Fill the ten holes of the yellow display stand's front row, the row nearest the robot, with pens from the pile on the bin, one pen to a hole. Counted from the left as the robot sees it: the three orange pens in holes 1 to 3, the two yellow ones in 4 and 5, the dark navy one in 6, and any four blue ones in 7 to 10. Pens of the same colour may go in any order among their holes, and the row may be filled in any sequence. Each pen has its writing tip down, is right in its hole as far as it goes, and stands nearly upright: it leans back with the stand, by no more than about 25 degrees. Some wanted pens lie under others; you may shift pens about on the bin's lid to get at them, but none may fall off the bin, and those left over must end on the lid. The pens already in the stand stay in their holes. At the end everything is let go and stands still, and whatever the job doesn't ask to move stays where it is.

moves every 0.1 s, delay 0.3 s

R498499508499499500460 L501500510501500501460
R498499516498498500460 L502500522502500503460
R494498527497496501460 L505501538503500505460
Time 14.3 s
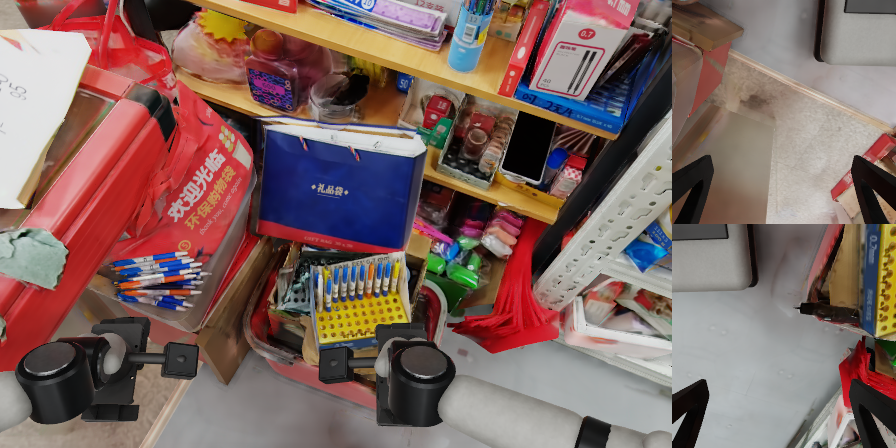C562 R527709297501600497503503600090e579620246 L432709299498600500501500400089e379620247

R491497533497495502475 L507500551505500506464
R489496541495494502491e485506529 L510498563506501507480
R487497546494494502500e480508533 L512498568506501508492e533510544
R485495551493493502500 L513498571506500509500e539509544
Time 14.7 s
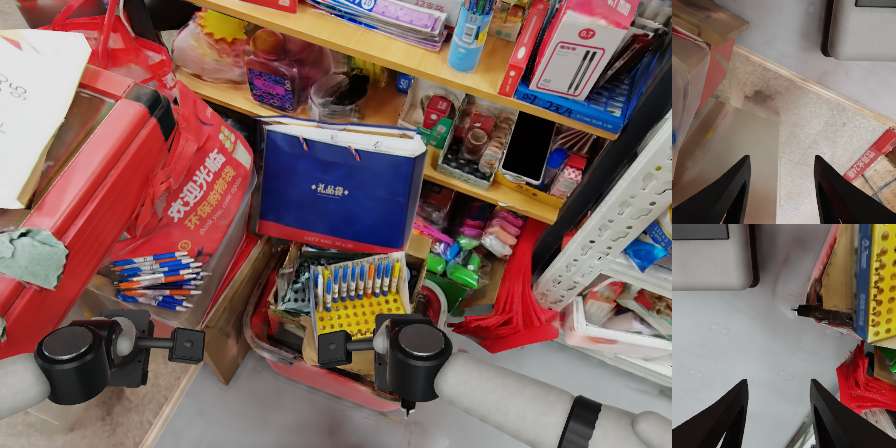C562 R526709305500600492500508600031e576623252 L432711310492600502502502400028e383624254

R483496551493492503500 L515497571506501509500
R485497547493493502500 L517499560505502507500
R486498543494494502500 L516500552504502505500
R487500534494494502500 L512503536503502503500
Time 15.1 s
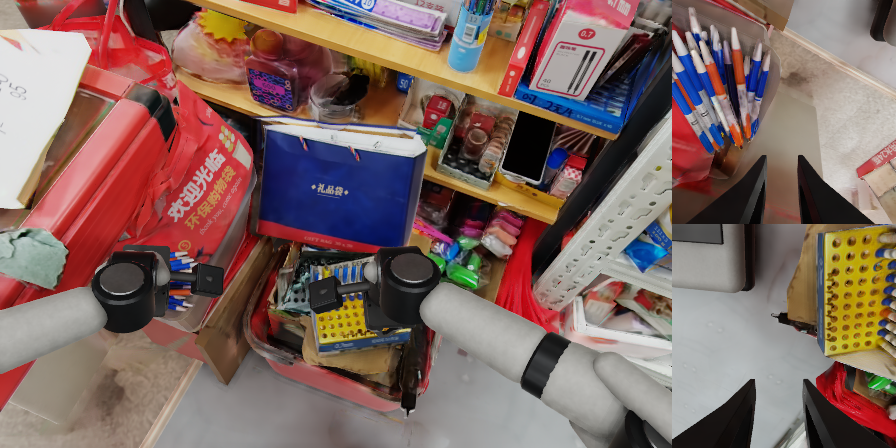C562 R521708325498598482491518598030e568627264 L433712337479597509502509400020e395628269

R488501527495495502500e470501523 L508509521502501502500
R492502517496497501500e476495516 L505514508
R494499513498498500500 L503518503
R495497508 L503510503
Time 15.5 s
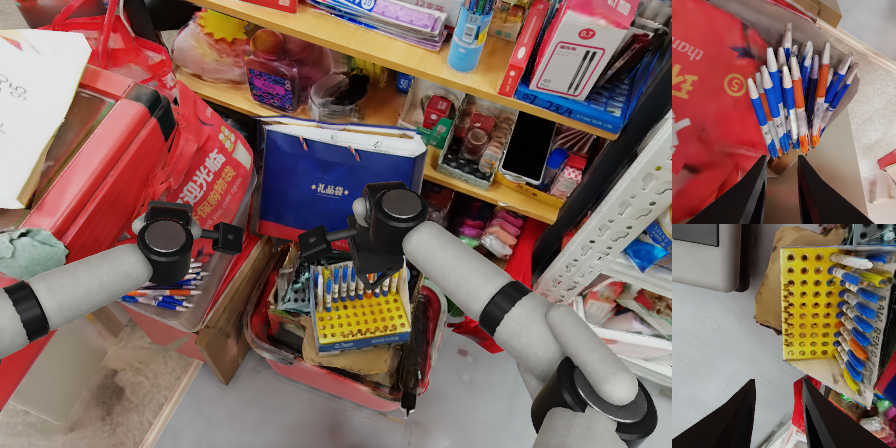C562 R518708340497596473484526595030e558631274 L436713352473595513500514401020e405632277

R498499502 L503503504
L503498505
R502499500 L503498505
R502499500 L502498505
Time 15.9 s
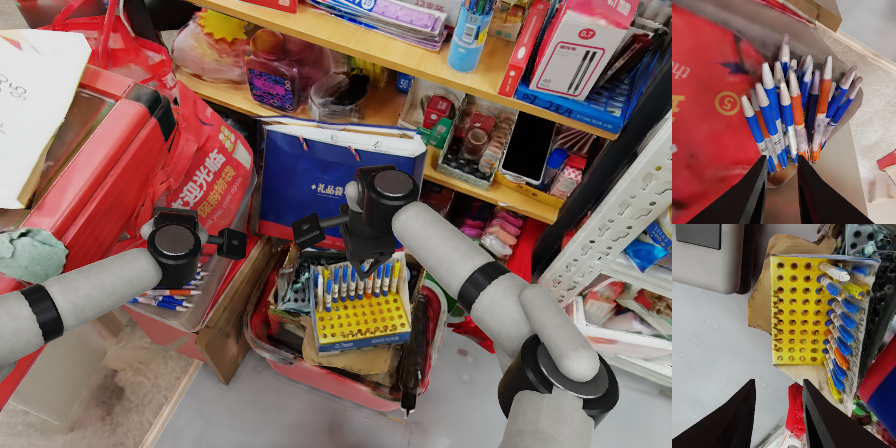C562 R516708343497596471482528594030e553631278 L437718351473596511500512401020e407635278

L502498505
L501499503
hold
hold
hold
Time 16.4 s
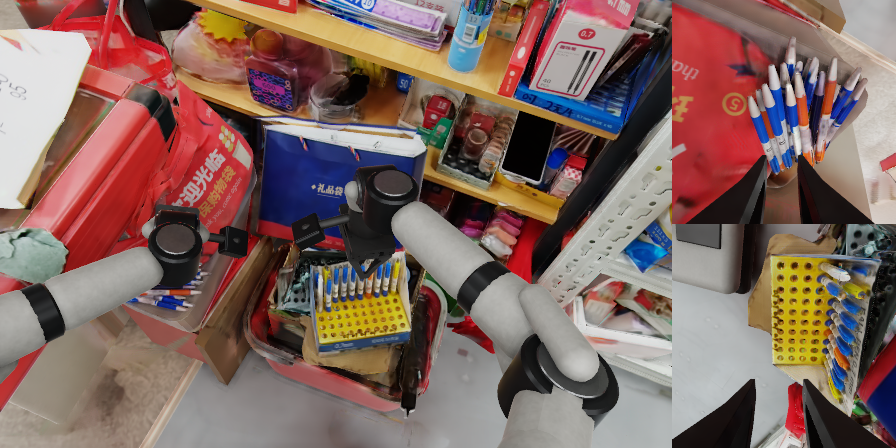C562 R516708343497596471482528594030e553631278 L437718352473595513500513401020e407635279

hold
L502504503499498496490
L505509505498496493490
L507516506496493488494
L511522504494492485500
L509522503495493488500
L507521501495495491500
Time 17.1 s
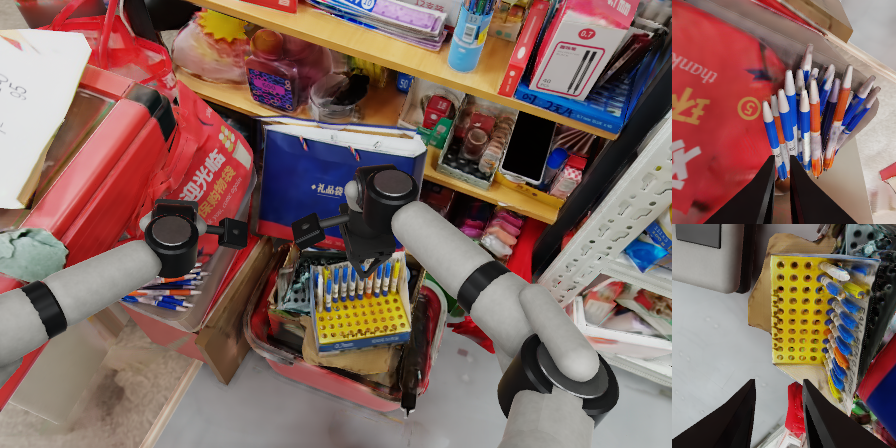C562 R516708343498596471482528594030e553630278 L438719356481598511506512401009e408638279

L507517499497498494500
L504513498498499498500
L503508497
L502503498
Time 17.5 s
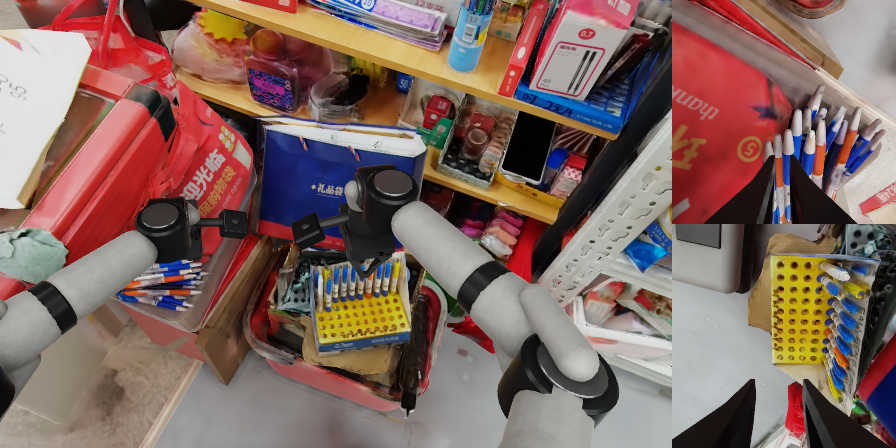C562 R516708343498596471482528594030e553630278 L440727358493600505514506401009e410644280

hold
hold
hold
L500503498
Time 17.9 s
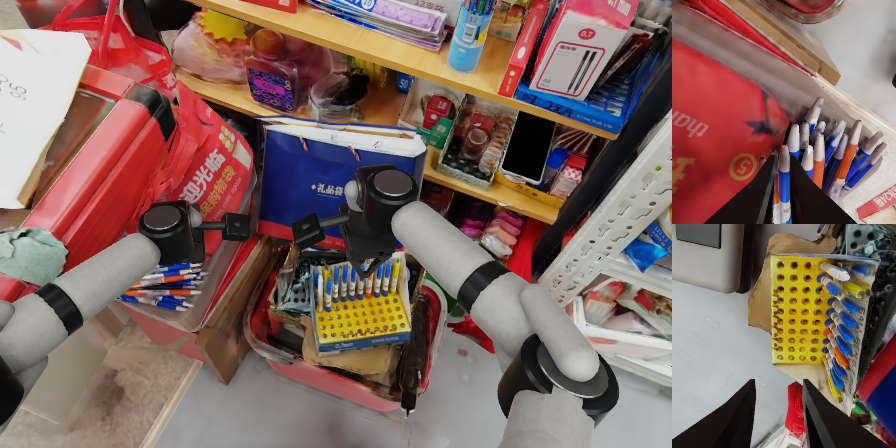C562 R516708343498596471482528594030e553630278 L441729357493600505514506401009e411646280

L500505498
L500508498
L499509498
L500506499
L501502500
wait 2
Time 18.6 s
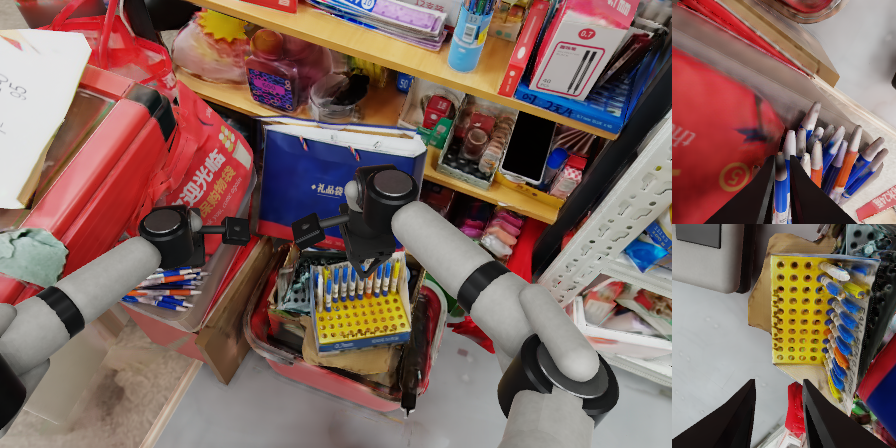C562 R516708343498596471482528594030e553630278 L441731356493600504514505401009e411647280

hold
L500502501501499500500
L500503501501498500500
L499502500
hold
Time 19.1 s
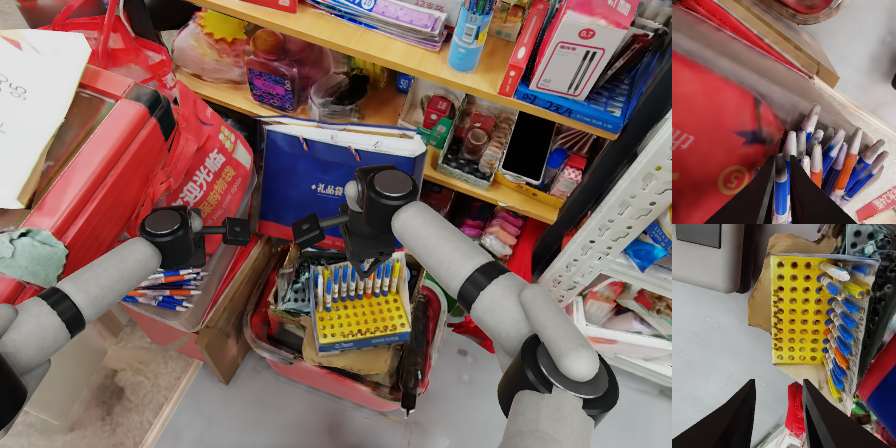C562 R516708343498596471482528594030e553630278 L441732357494600505514505401009e412647280

L498500500
L498500500
L498500500
hold
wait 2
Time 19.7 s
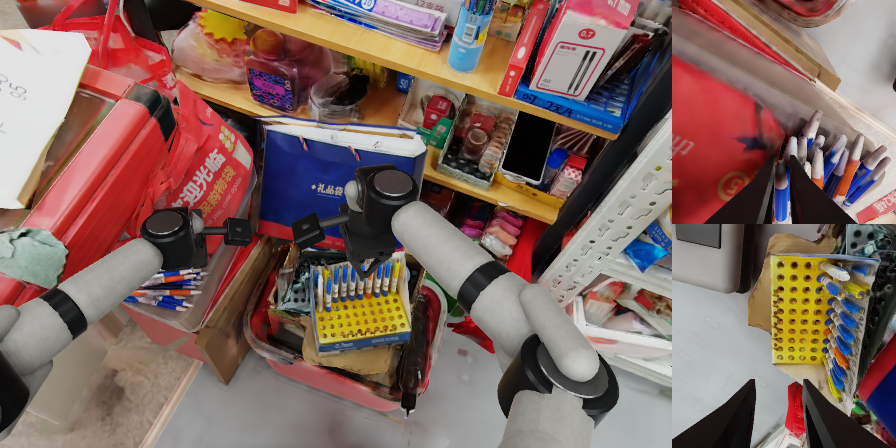C562 R516708343498596471482528594030e553630278 L442732357494600505515506401009e412647280

L499500500500499500495
L499500500500499500495
L500500500500500500495
L500500500500500500495
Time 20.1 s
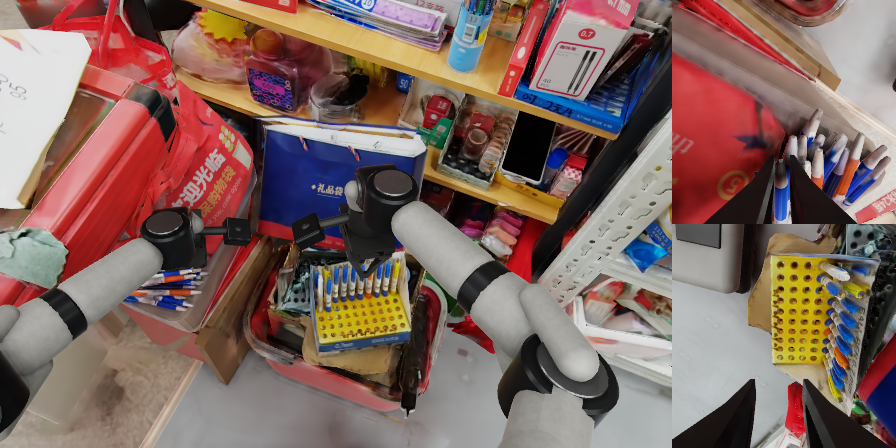C562 R516708343498596471482528594030e553630278 L441732357494600505516506401007e412647280

L500500500500500500495
L500500500500500500505
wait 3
R499497499499502501500 L500494498
R498493499499504501500 L500488497
R496491498498506502500 L501480496
R495489497497508503500e496486501 L502475496500501499500
R495488495496510504500e496483500 L508475494502508501500
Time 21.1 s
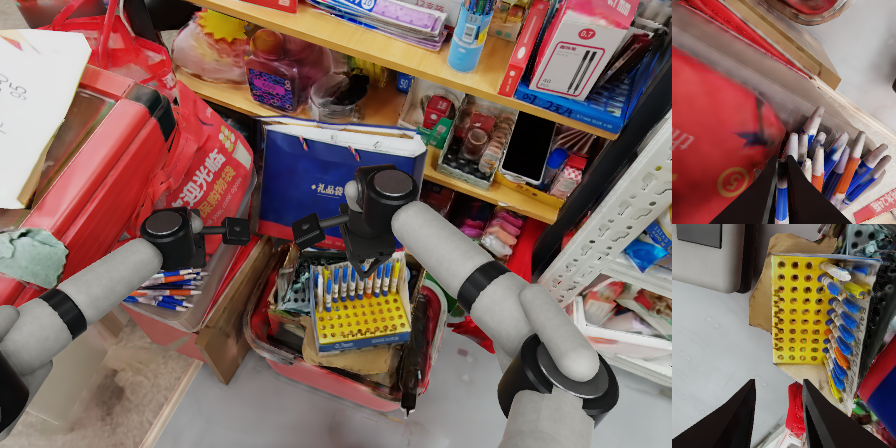C562 R515707342496595470484529594030e552629278 L440730357493600506517507402006e410646279

R496486498497511503500 L513477492504513502500
R493484497496512504500 L522479488509522504500
R492485494495514504500 L524478488513528506500
R490482492494516505500 L521486484515532507500
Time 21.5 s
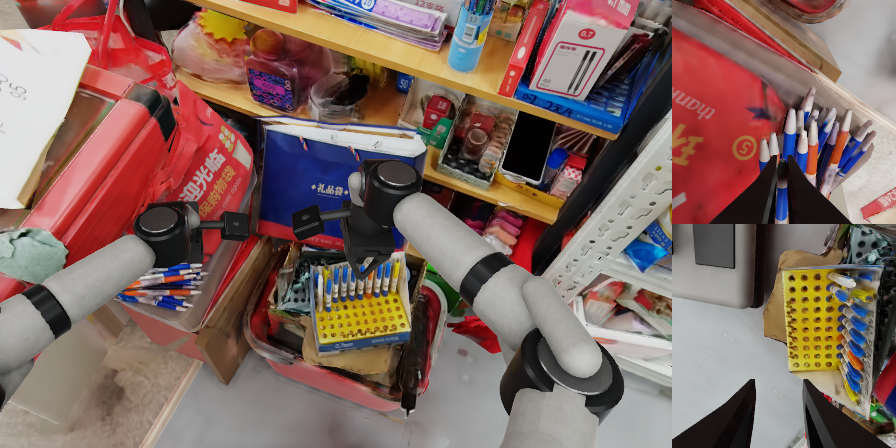C562 R513702340488593466495534594030e552625278 L444722354492599511504512401006e406641277

R490480492493516506500e498484498 L516492484516533507500
R491479492493516506500e497482498 L512498481515533508500
R494480495494517504500 L513498481515532508500
R492481495495516504500 L516495482516533507500
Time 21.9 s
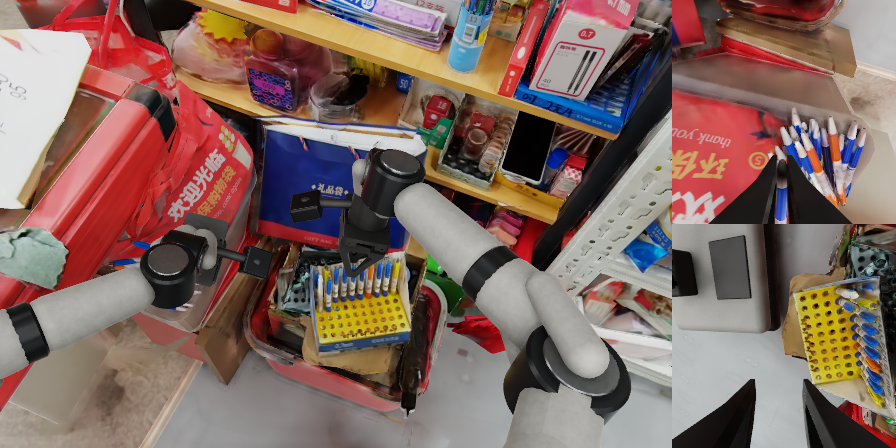C562 R509695337473588461511543590030e552622278 L453718348493593535460530413006e400635273

R493482495495516504500 L517495482516533507500
R493483496495515505500 L516496481515533507500
R493484496495514504500 L517496481515533507500
R495488495496512503500e501491497 L518496481516533508500
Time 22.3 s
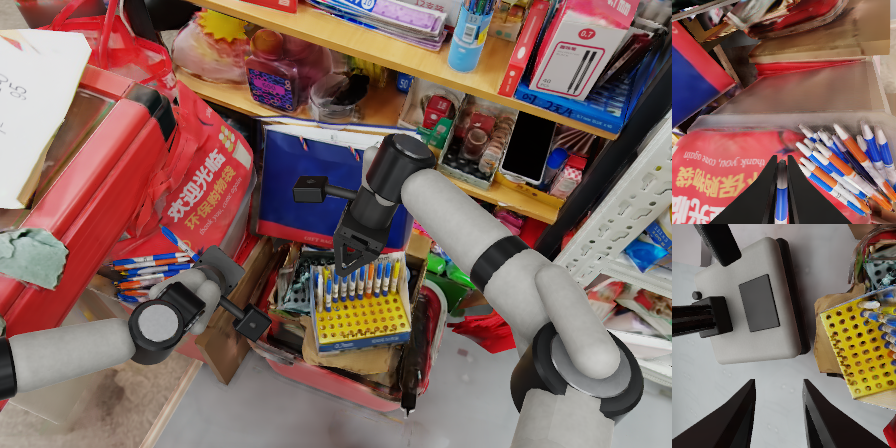C562 R506689334462583460526551582030e552618277 L458718341503584554427539443006e396631269

R495490495496510503500e501491497 L518497480516533508500
R497494497497508502500 L518498479515533508500
R499499498498507501500 L517497480515533508500
R498501498499504501500 L515498482515533508500
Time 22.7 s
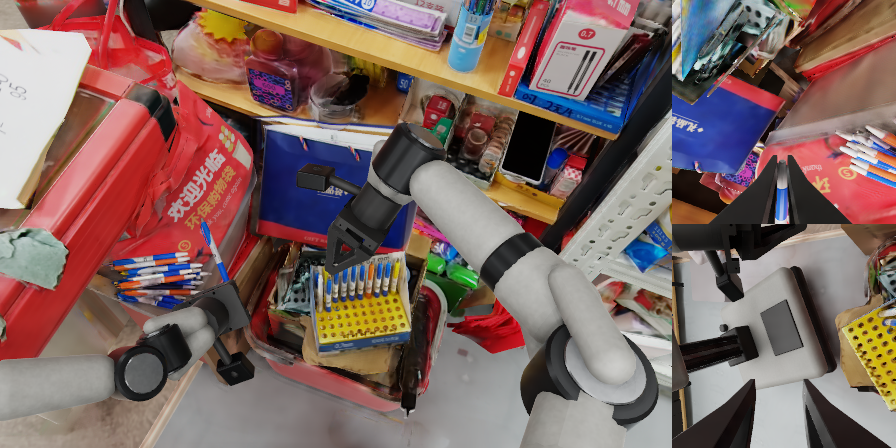C562 R502683332450578462534558574030e553616276 L466718333523572566408537492006e394627267

R496503497499503501500 L518499481515533508500
R494506496 L518499481515532508500
R493507496 L518500480515532508500
R493509496 L515499484514528507500
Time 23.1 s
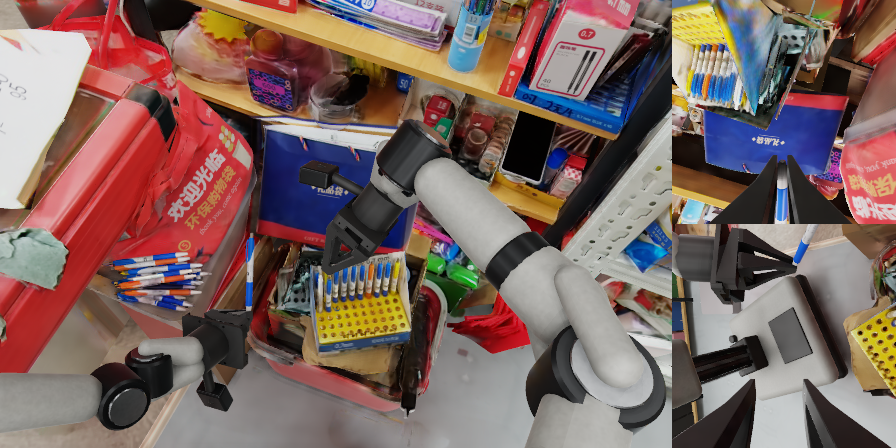C562 R502682331447577464538560571030e554616275 L474717324550560563415521547006e396623267

R494509496 L513499487512524506500
R495507496 L510497492508517503500
R496506497 L507497494505511502500e498502499
R498503498 L503498497503505501500e496503497
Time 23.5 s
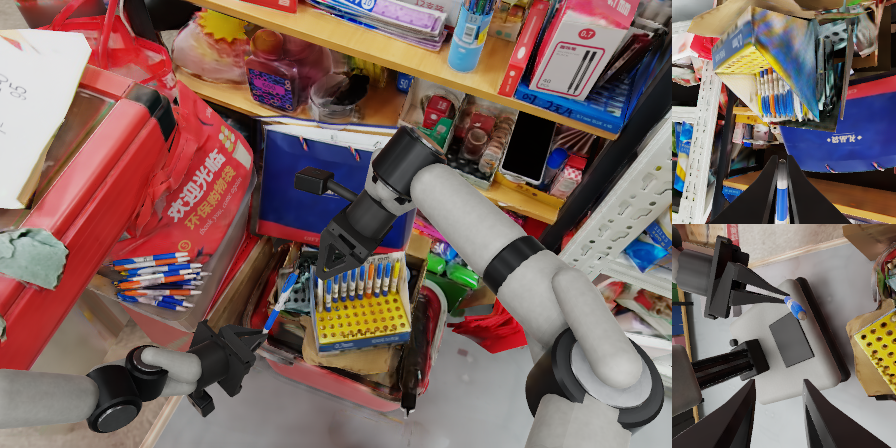C562 R500685330447577464539560570030e554617275 L479718318565556552435505576006e399622268

R498502499 L498501499
L500502497
L500501497
L499501498
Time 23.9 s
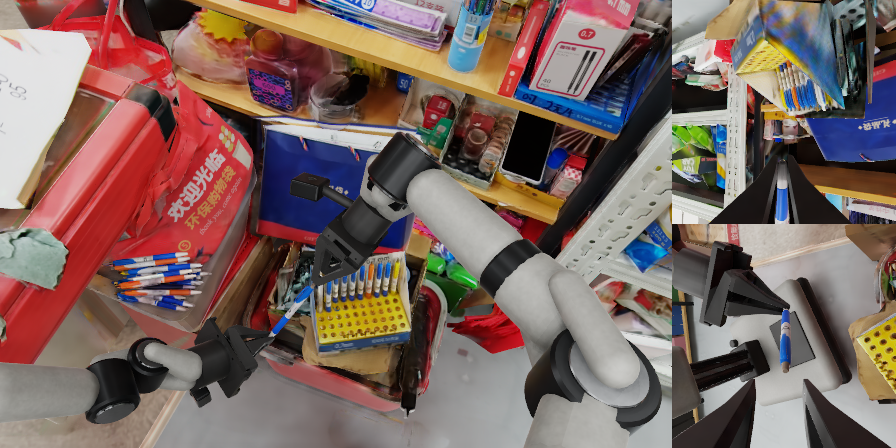C562 R499686329447577464538560570030e555618275 L480717317569554549443499582006e399622269

L500500498
hold
hold
hold
hold
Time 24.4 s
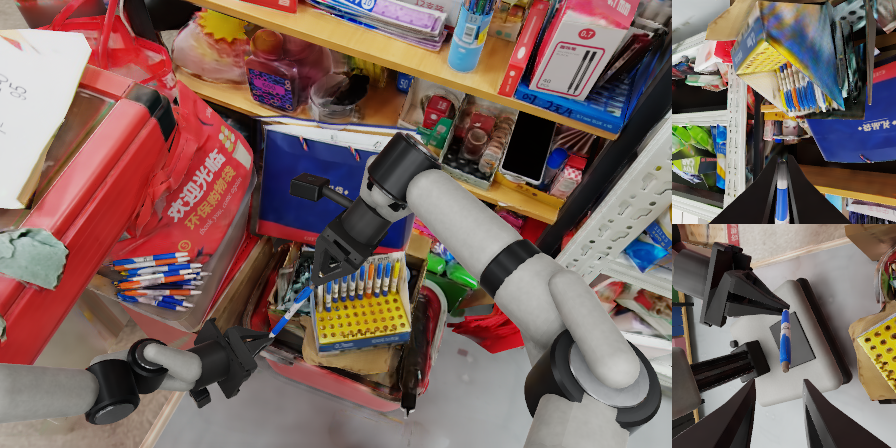C562 R499686329447577464539560570030e555618275 L480717317569554548443500582006e399622269

hold
R500507497501501501491
R499514493502502501491
R495520490501501501495
R491519491
R489514493
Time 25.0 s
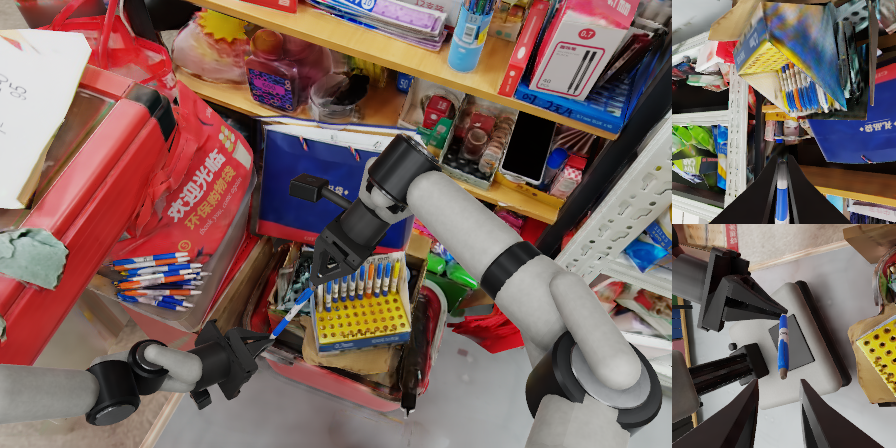C562 R498689328446577466540559570020e556621275 L480717317569554548443500582006e399622269

R490511494
R494506496
R496502497
R498499499
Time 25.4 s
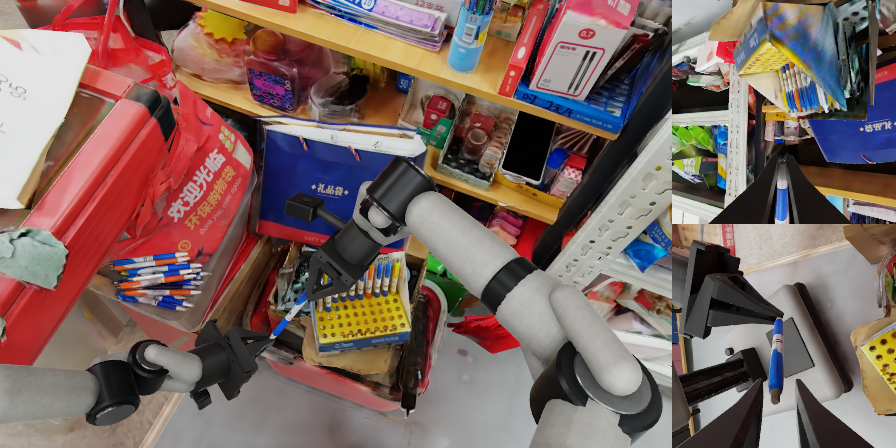C562 R495695326445577467540559570020e557624275 L480717317569554548443500582006e399622269

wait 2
R499499500500500500495
R499499500500500500495
R499500500500500500491
R499500500500499500492
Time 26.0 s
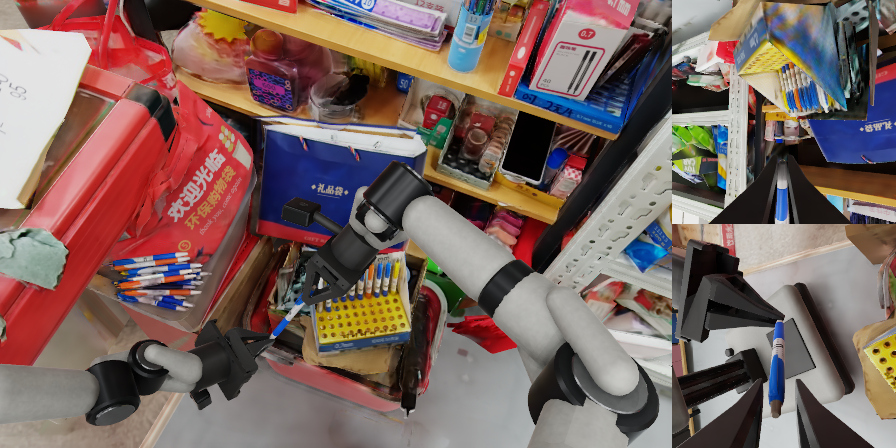C562 R495695325445577467540559570017e557625275 L480717317569554548443500582006e399622269

R499500500500499500494
R500500500500500500495
R500500499499500501495
R501501500500500500495
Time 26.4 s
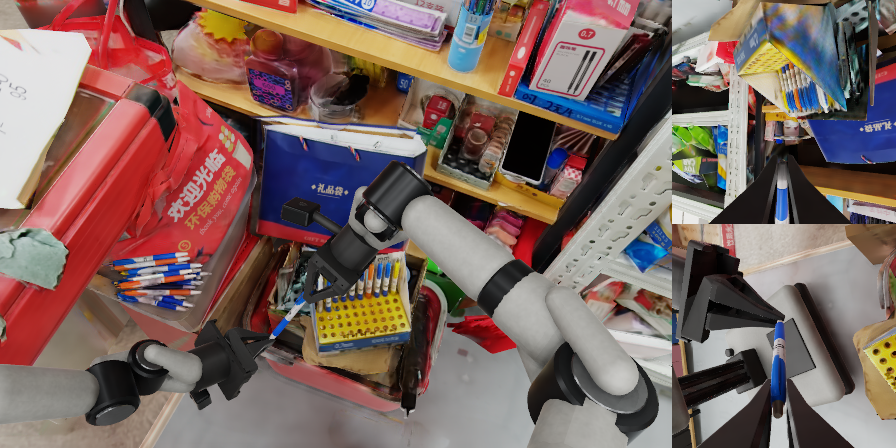C562 R495695325445577467540559570008e557625275 L480717317569554548443500582006e399622269

R500500500500500500505
hold
hold
hold
